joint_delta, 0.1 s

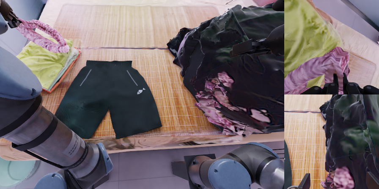R joints -72 -53 -112 -77 82 16, 373 -361 427, 49 1 -87, 0 -100 -1, 87. L joints -58 -111 -81 -43 84 -82, 738 573 328, 54 22 -82, 76 30 58, 10. Camera 77 7 754, 45 -5 -89, -7 -100 2

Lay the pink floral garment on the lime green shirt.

L520513470517488517490
